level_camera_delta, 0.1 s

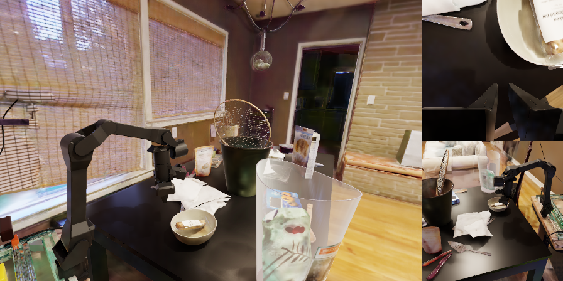R -161 392 696, 5 100 0, 31 -2 -95, 12. Camera 516, 1 23 97, 100 -3 0

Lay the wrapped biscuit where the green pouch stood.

R505498496500499500504
